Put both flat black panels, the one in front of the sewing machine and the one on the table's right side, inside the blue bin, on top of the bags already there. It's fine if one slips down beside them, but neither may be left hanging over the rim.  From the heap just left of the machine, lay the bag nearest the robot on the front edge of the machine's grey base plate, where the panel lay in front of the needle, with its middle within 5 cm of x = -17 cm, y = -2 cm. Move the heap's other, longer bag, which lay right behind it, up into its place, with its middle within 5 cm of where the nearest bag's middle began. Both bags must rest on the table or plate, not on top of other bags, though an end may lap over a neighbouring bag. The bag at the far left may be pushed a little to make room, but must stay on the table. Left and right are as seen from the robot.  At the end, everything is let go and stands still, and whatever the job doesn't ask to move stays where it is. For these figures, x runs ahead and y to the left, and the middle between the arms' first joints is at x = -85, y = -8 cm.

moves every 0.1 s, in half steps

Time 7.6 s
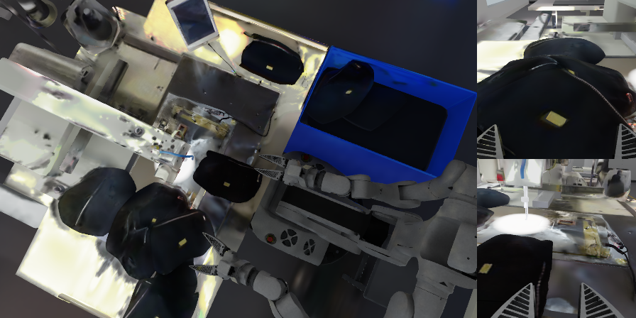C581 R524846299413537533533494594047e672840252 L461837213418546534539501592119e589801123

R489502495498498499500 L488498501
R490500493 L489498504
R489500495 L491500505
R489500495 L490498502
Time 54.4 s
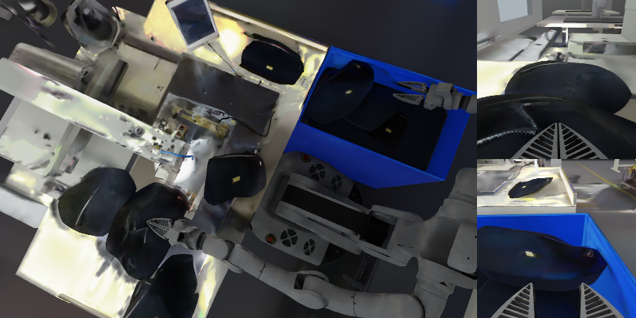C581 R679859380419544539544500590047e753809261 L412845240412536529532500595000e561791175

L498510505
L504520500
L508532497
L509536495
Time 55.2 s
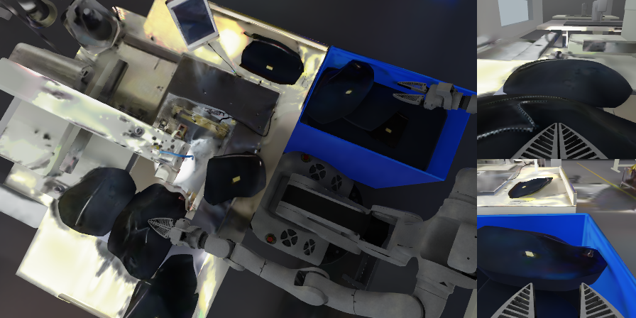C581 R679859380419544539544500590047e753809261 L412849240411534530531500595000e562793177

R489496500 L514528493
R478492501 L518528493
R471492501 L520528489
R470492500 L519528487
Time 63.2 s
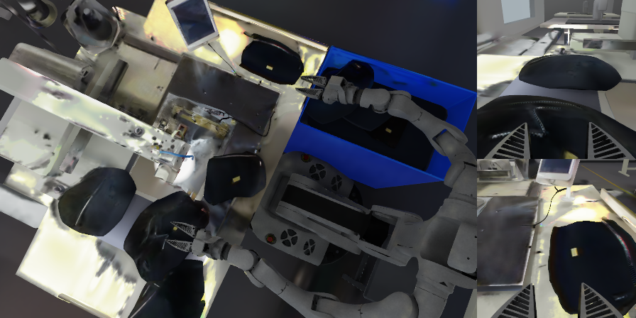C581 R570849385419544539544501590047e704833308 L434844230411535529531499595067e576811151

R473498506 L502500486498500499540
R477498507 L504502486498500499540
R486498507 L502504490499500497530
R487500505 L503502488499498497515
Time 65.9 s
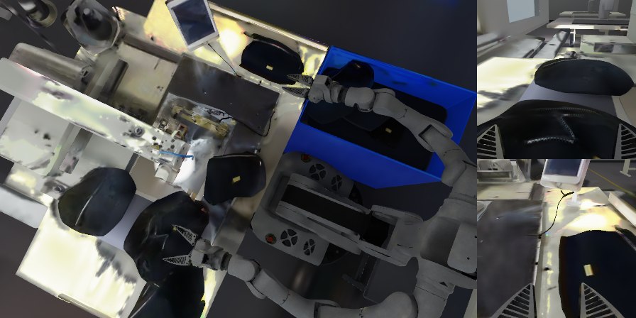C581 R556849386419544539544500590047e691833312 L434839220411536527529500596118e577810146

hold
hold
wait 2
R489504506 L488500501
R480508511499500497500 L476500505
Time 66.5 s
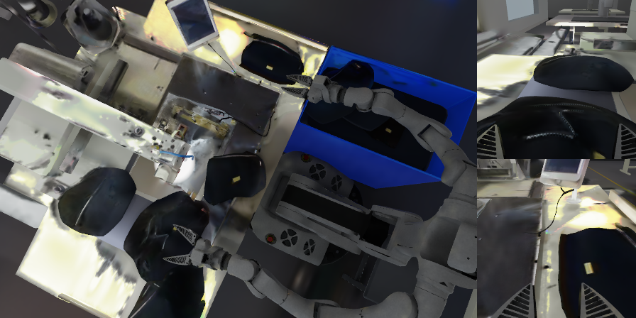C581 R555851387420545539544500590047e690833312 L433841220411537527529500596118e576809146

R474502515 L466492503
R474500515 L464486506501502503500
R472502514 L464486506
R472498514 L463486504
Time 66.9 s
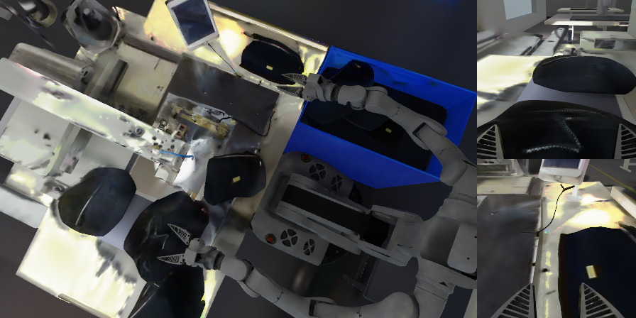C581 R550853389421546539544500590047e685832314 L428841221412538528530501595118e573806149

R471498516 L465486504
R471498516500498500500 L464486506501502503500
R471498516 L464486506
R471496516 L465484504
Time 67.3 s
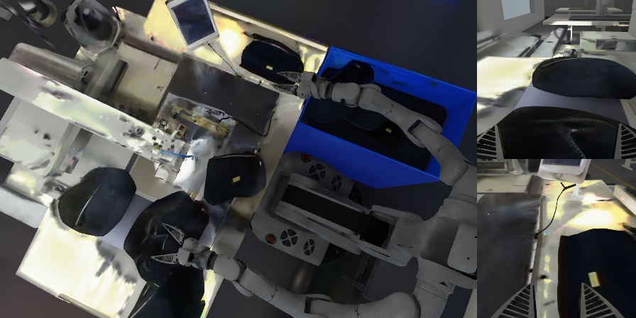C581 R545855392421547539544499590047e680831316 L422842222412538529531501595118e569802153

R470498513 L466486507503502503500
R470498513499500502500 L466488507
R472500514 L467492505
R470500513 L468492508502502501500
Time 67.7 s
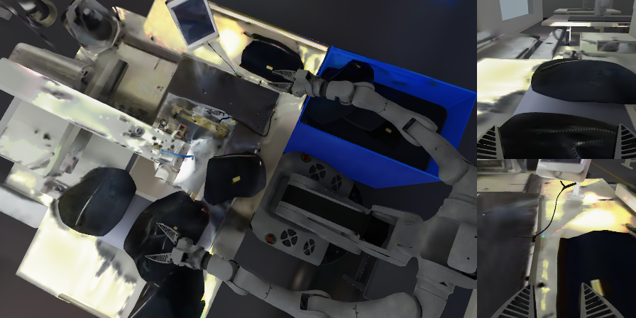C581 R540857395421548539544500590047e675829317 L416843223412538530533500595118e566799157

R476498509 L475490507
R480500506499500502500 L479494504
R482504507 L480504506
R482506507 L484510506
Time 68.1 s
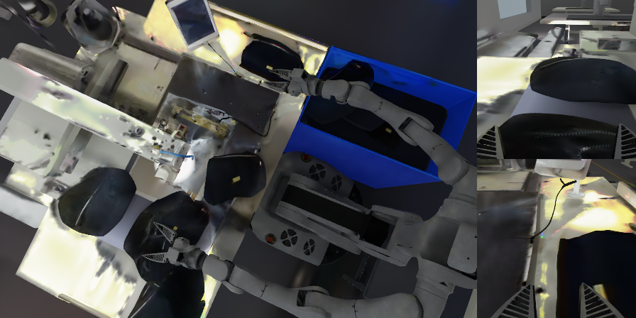C581 R537859396421548539544500590047e671829317 L413845223413538531533500594118e564796161

R484508506 L489510506
R485510504 L492514508
R486512502 L493516506
R491506500 L494506504
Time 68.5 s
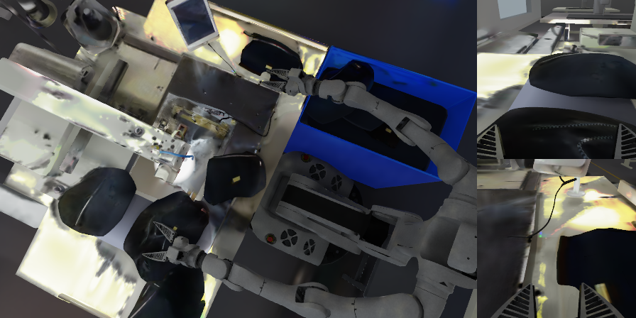C581 R535862398421547539544500590047e669828317 L412849224413537531533499594119e563795164

R495502498 L494496504
R497500497500500500460 L497494503499500502460
R497500497500498500460 L498494504499500502460
R498500495498498499472 L499496502499500502460
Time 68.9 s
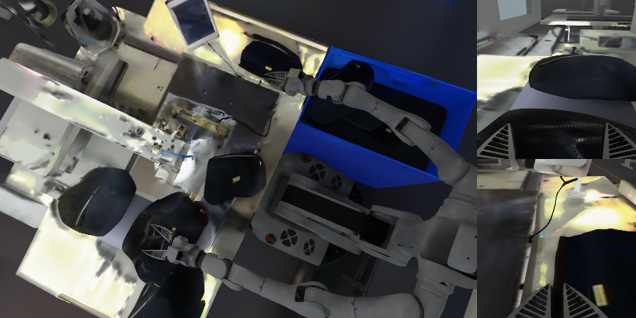C581 R534862398421548539544500590009e669828317 L411849224412537531533499594093e563794165

R501500498500500500491 L500498500499500502460
R500498500500500500492 L500500500500500500460
R498500499500500500492 L498500499500500500460
R501488498 L498496499
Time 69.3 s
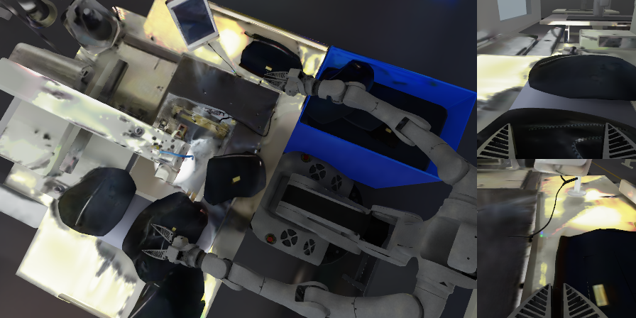C581 R534862397421548539544500590009e669828317 L411849224412537531533500594093e563795165

R501474498 L500490500
R502466501 L500488500
R502464501 L500490496
R504466502 L502490496
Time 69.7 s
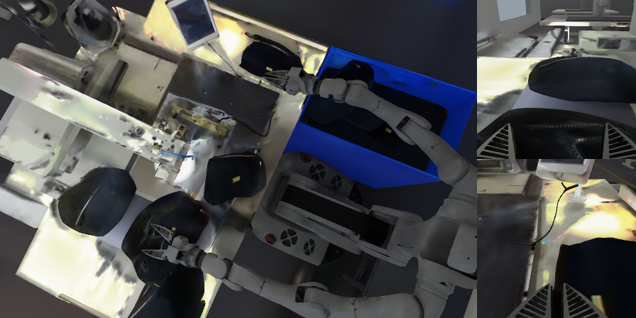C581 R535856397421548539544500590009e669827318 L411847224412537531533500594093e563795164

R504466500 L501490498
R504466500499500502492 L501492498
R505466498 L499492497
R507466499500502504492 L499490497
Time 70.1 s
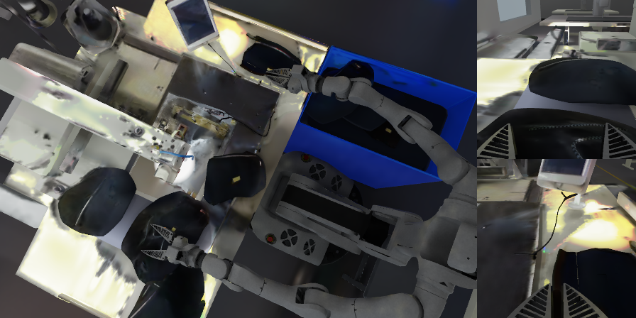C581 R536850397421547539544500590009e669827319 L411846224412537531533500594093e563795164

R507466499 L501490498
R507474494 L501488498
R507472494 L501492498
R505476498 L499492497
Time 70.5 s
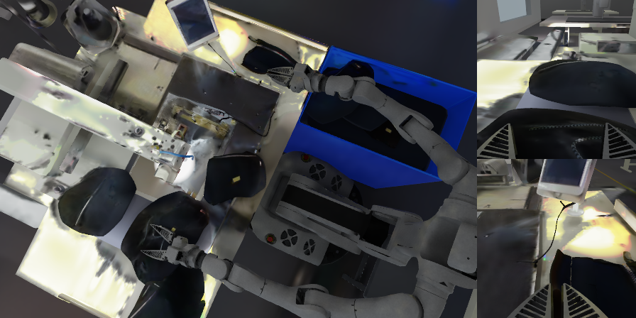C581 R537845396420546539544501590009e670827319 L412844224412537531533500594093e563795163

R507474499501500503492 L499492497
R508470497 L501490498
R511472496498502504492 L501488498
R511472496 L501490498
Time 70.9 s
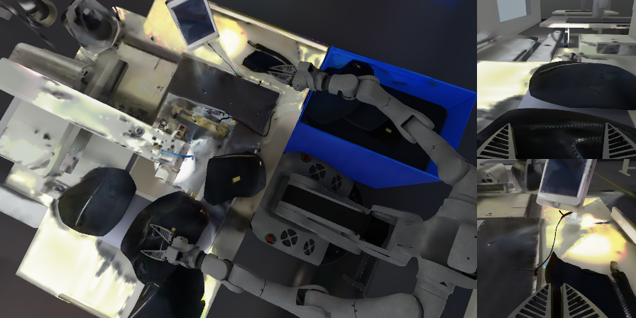C581 R539839395420545540545502589009e670826320 L412842224412537531533500594093e563795162

R510474493498500504492 L499490497
R510472493 L501490498
R510474493 L501490498
R509478495501500503492 L500492500
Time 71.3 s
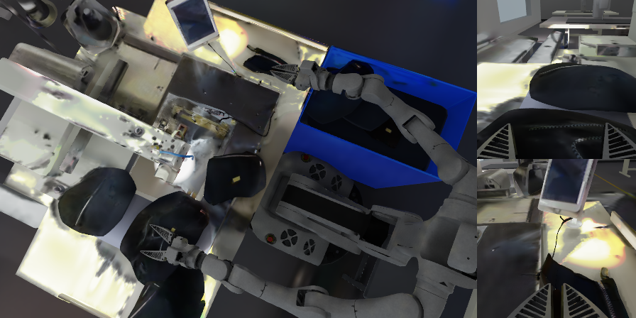C581 R541834394419544539545503589009e670826320 L412841224412537531533500594093e563795161

R508478497
R506482496 L498496499
R506480496499502502492 L498496499
R505480498 L498496499
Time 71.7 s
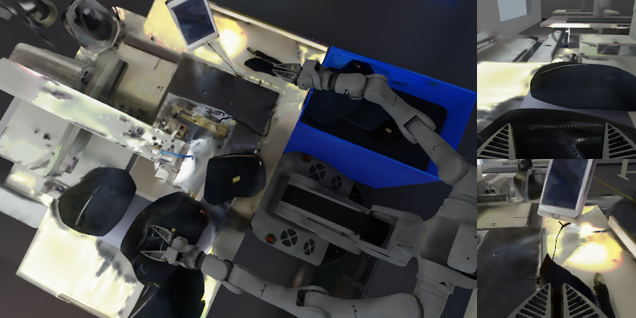C581 R542831394419543540545503589009e671826320 L412841224412537531533500594093e563795161

R504480495 L499494502
R503482497499500502492 L499494502
R503484497e514496508 L499494502
R503484499501500503492e515494511 L498496499
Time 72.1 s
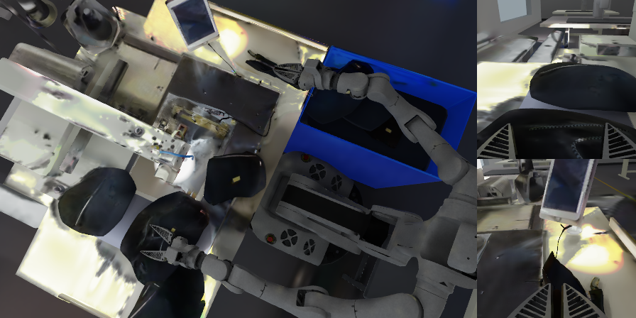C581 R543828393418542540545504589009e671826321 L412841224412537531533500594093e563795161

R505484502
R503488497
R503488499499500502492
R504490500
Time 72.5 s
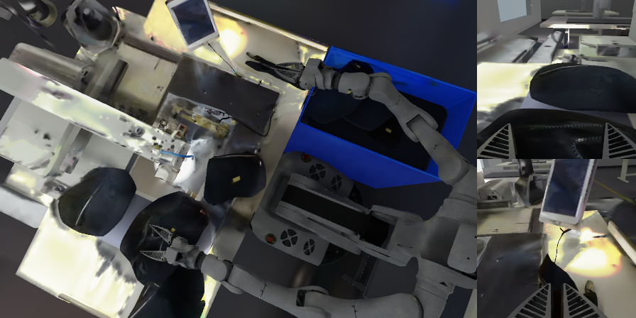C581 R543826393418541540545504589009e672825321 L412841224412537531533500594093e563794161

R504488500
R504486500501502503492e515494511
R503484499e517492512
R504488500
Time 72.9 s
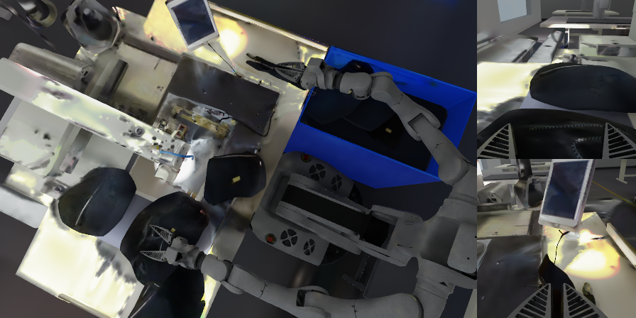C581 R544824393418541540546504589009e674824323 L412841224412537531533500594093e563794161

R503488499
R503490499
R504492502
R502494501
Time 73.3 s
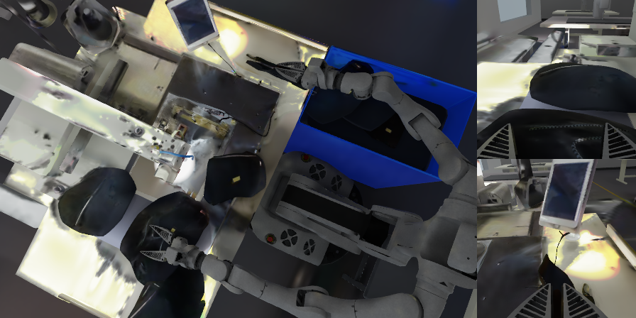C581 R544823392418540540546504589009e674824323 L412841224412537531533500594092e563794161

R502494501
R500494500
hold
hold
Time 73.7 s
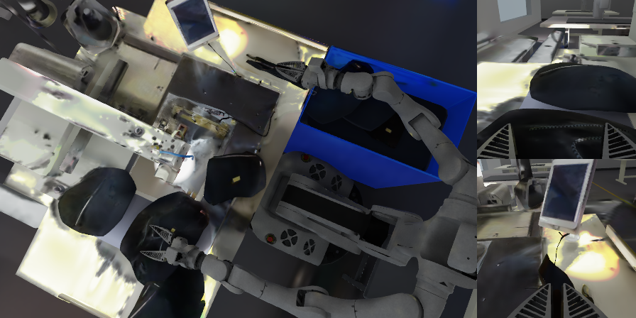C581 R544823392418540541546504589009e674824323 L412841224412537531533500594092e563794161

hold
hold
R511500496 L511500500500504500490
R522500490 L521500503500510500490
R530506487 L529510499498512499490
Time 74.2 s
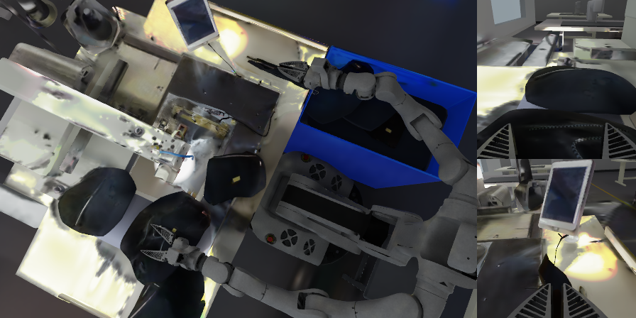C581 R547821392418539541546504589009e676825323 L414839225413535535537499593092e564795158

R529508484e537502501 L528514495496510498490
R523510486e535498505 L526514496496508498490
R525504493 L521514498499508497490
R526502492500498500492 L520514500499508497490
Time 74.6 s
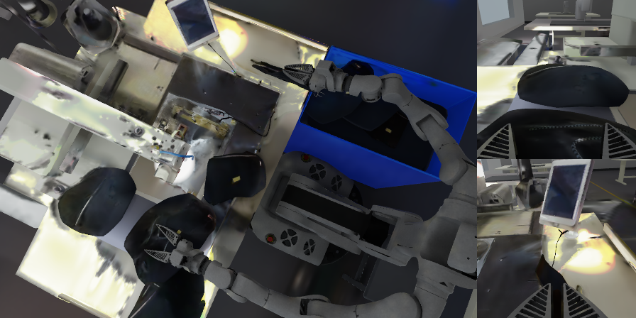C581 R552822389418540540546504589009e682825323 L418839225416536540543500590092e566797153

R527504488 L519512497499506497490
R529508484 L521512498498506499490
R528508482e539496502 L521514498498506499490
R527510483e542494503 L521514498499508497490
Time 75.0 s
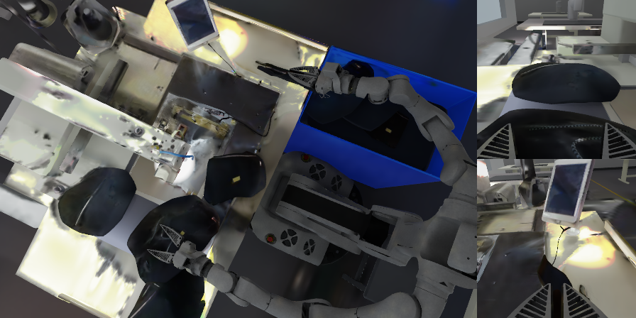C581 R557822386417540539545505589009e688825322 L421840225418536544547500588092e568798150

R529504493503500497492 L520510500499508497490
R524504491 L516510498
R525506487 L518512499498506499490
R528508486 L520512500498508499490
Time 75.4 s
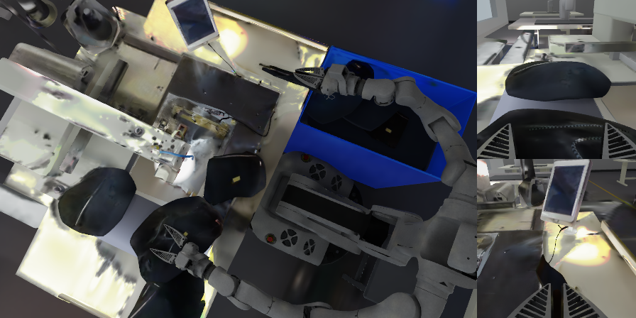C581 R563821385417540540545503589009e694825322 L424840225420536548551500586092e569798147

R528510486e538494497 L519510497498508499490
R528510486e541490501 L518506499500506500490
R529504489501498498492 L518506499500506500490
R528504486 L517508501498506499490
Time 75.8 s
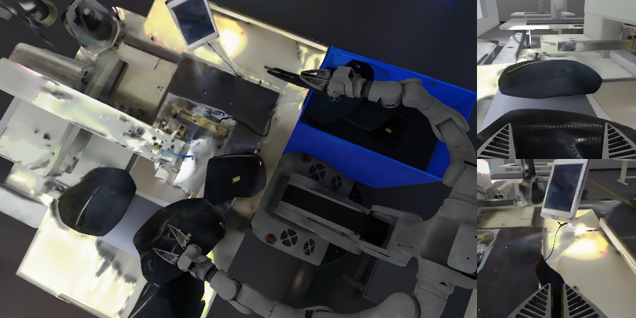C581 R568821383418540540544503590009e701824321 L427840225422536551555500583092e571798144

R527506483 L518508499498506499490
R525510483 L518508499501506498490
R525510483e534494493 L516510498501506498490
R527508483e537490495 L513508499498506499490
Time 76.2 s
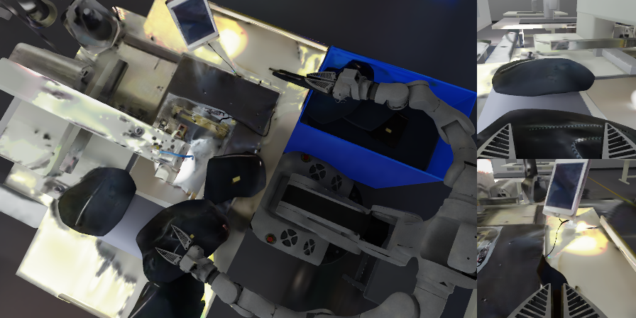C581 R573821380417541539544503590009e705824319 L430840225424536554558500581092e571798142

R527506488 L513506501
R528504486 L514508502500504500490
R526504485499498497492 L515510500500506500490
R527508483e532492492 L513510499498506499490
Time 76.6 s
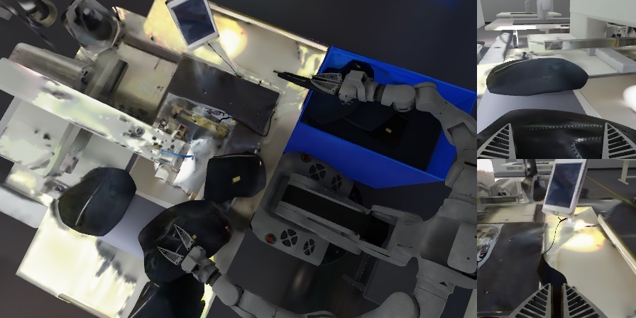C581 R579821378418541539544502590009e711823317 L432840225426536557561500579092e572797141

R527508483e538492488 L512508499498504499490
R524506484 L513510499498504499490
R524506484 L511512500
R526504485 L507508499
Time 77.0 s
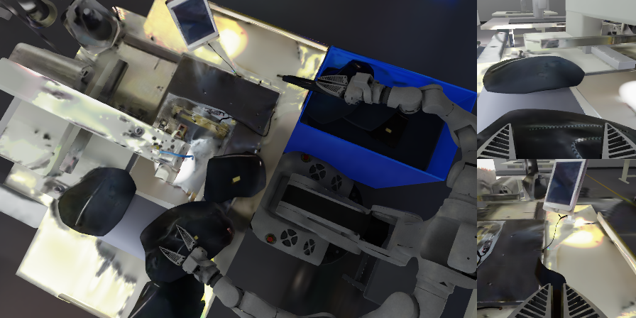C581 R583821376418541539543502590009e716822316 L434841225428536558563501578092e573797140

R529506484 L506508501501502498490
R529508484499498497492e536492483 L506508501
R527510483e540488485 L504510500
R527506483 L504508500500502500490
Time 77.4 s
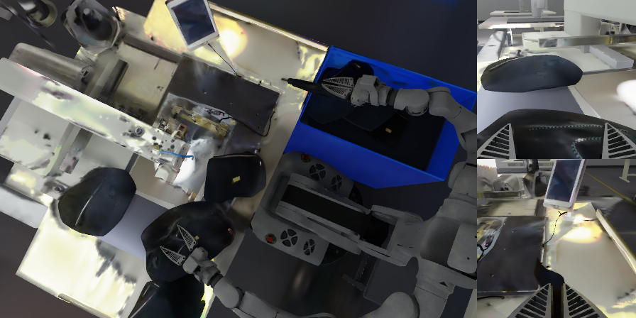C581 R590821373418542538543501590009e722821312 L435842226428536560564500577092e573797139

R527504483 L506508501
R524506484 L505512498
R526508485500498500492 L504512500
R527508488e534492478 L504510500
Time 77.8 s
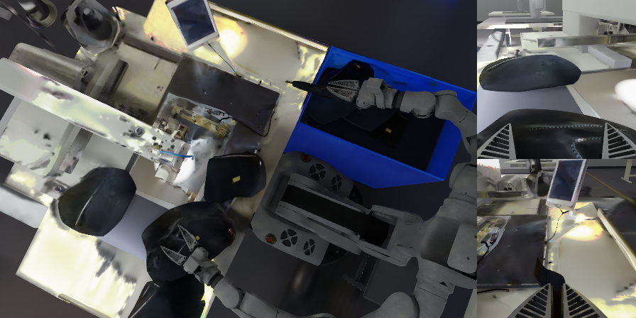C581 R594821371417542538542501591009e726821309 L435842226429536560564500577092e573798139

R529506489e536488479 L504510500
R529504489 L503510499
R528506486498498499492 L503510499
R529504489 L503512499
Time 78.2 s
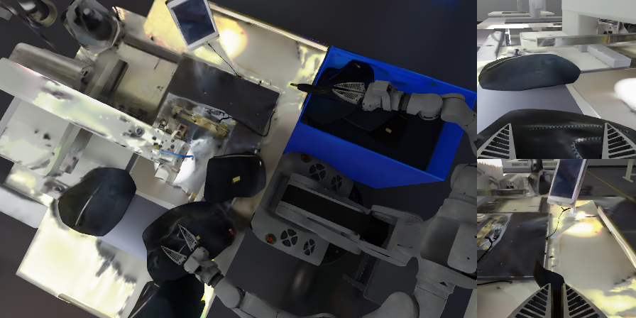C581 R599821368417542537541501591009e732820304 L435843226429536560565500576092e574798139

R531504490 L503512499
R528506491501498498492 L503512499
R528508491 L503514499
R528506491 L503514499
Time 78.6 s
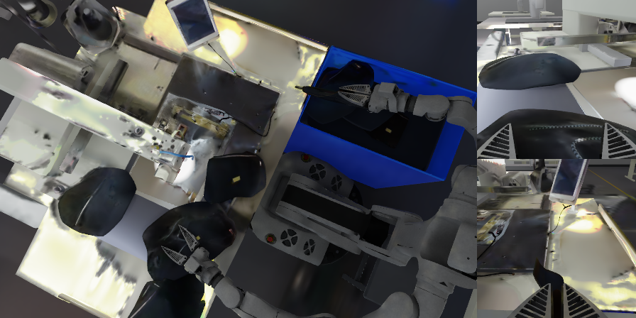C581 R605822366417543536540501592009e737819300 L435844225429536560564500577091e574798139

R529504489 L504514502
R528504491 L504514502
R528504491500498500492 L504514502
R528502491 L504514500
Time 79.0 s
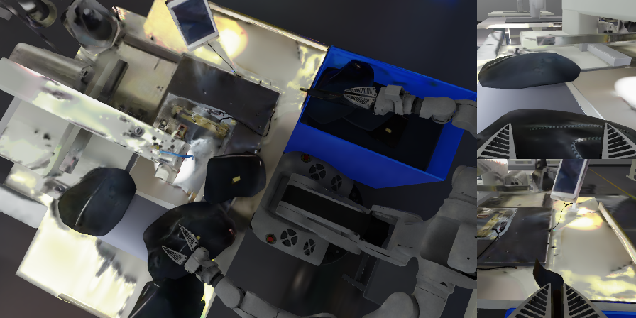C581 R611822363417543535539501592009e741818293 L436845226429536560564500577091e574799139

R530504491 L504516500
R528504491 L503514499
R528502491502498501492 L502512501498502499529
R528502491 L502510501498502499529
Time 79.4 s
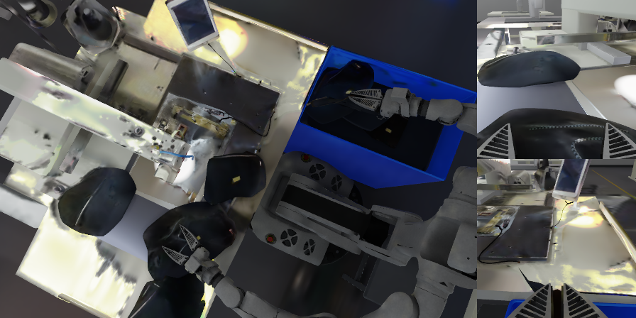C581 R615823361416543534538501592009e745817287 L436845225429536560565500576094e574799139

R530504491 L502508501498500499525
R530504491 L502506501498500499505
R530504491501498498492 L502508501
R530504491 L503510499
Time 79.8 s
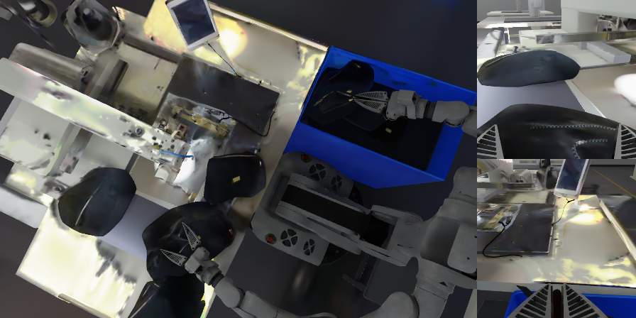C581 R622823358416543533537500593009e749814279 L436846225429536560565500576118e574799139

R528504491 L502506501
R528504491 L502504501
R528504491500498500492
R530504491
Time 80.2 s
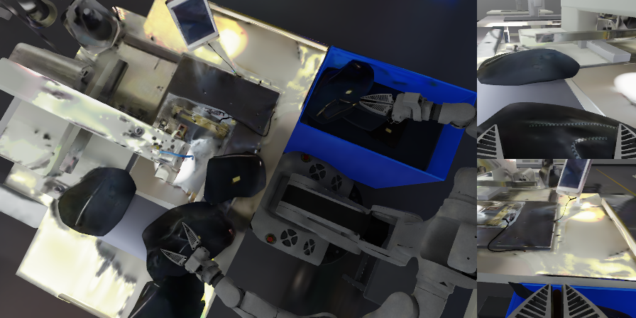C581 R627824356416543532536501593009e752812272 L436846225429537560565500576118e574799139

R532506492
R530506491500498500492
R530504491
R531506494
